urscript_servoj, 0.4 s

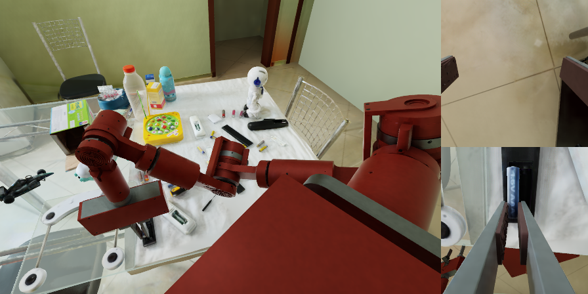R joints 157 -110 -120 -64 27 128 72, 406 -60 40, 1 0 -100, -42 -91 -1, 8. L joints -55 -82 105 -80 12 32 -26, 196 435 -409, 25 0 -97, 0 -100 0, 94. Torso joints 562. Base. Head -46 45. Camera 95 -42 585, 51 -50 -70, -71 -71 -1
servoj([2.7445, -1.9152, -2.1020, -1.1237, 0.4638, 2.2289, 1.2544]) # right
rq_move(232) # right
servoj([-0.9675, -1.4389, 1.8342, -1.3933, 0.2158, 0.5506, -0.4532]) # left
rq_move(0) # left
set_torso([0.562])
set_base([0.000, 0.000, 0.0000])
set_head([-0.7997, 0.7788])

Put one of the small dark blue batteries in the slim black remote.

servoj([2.7337, -1.9133, -2.1088, -1.1201, 0.4638, 2.2200, 1.2533]) # right
rq_move(255) # right
set_base([0.000, 0.000, -0.0001])
